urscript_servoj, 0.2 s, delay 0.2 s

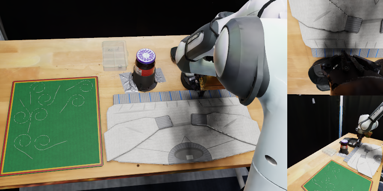R joints -7 33 -2 -114 3 149 -15, 593 -94 20, -1 0 -100, -6 100 0, 1. Camera -8 214 856, 57 -10 -81, -6 -100 8
servoj([-0.1247, 0.5774, -0.0266, -1.9973, 0.0525, 2.5956, -0.2669])
rq_move(253)

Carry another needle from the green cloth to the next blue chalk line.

servoj([-0.1203, 0.5762, -0.0330, -1.9985, 0.0513, 2.5965, -0.2680])
rq_move(182)
